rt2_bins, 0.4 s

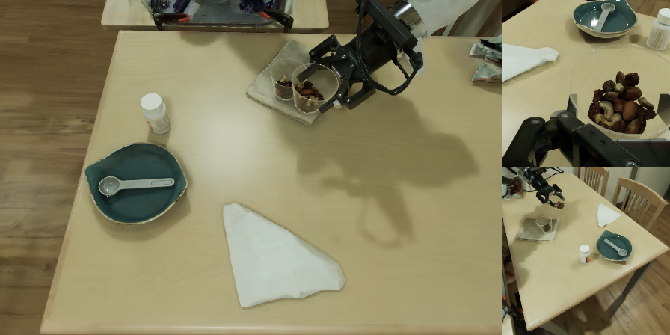R 536 206 141, 38 -79 -48, -90 -44 2, 79. Camera 946 76 641, -45 2 -89, 1 100 2

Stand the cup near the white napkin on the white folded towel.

0 56 149 128 128 128 127 24
